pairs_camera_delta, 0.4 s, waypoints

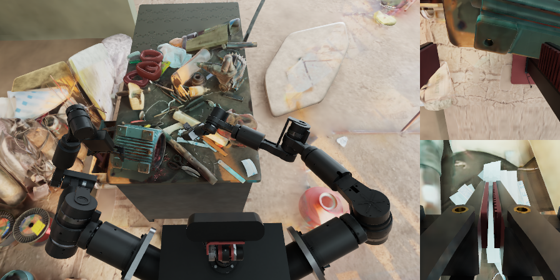R -139 -31 1384, -38 4 92, 73 -60 33, 4. L -433 89 1154, 1 50 87, 100 -2 0, 86. Camera 1213, -2 -51 -86

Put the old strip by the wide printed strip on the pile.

R: position x=-2 y=+1 z=+3 rotation rx=+0.0 ry=-0.1 rz=+0.1 grip=+20 | L: position x=+0 y=+0 z=+0 rotation rx=-0.1 ry=-0.1 rz=-0.1
